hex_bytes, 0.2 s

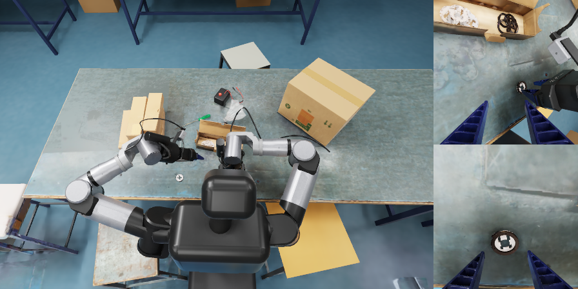R 59 1072 412, 0 100 0, 100 0 4, 53. L -100 957 463, 63 73 25, 78 -59 -24, 47. Camera 1112, -1 87 49, 100 2 0

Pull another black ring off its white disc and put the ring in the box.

7F47F48328008008007BE8008008008008008008A6
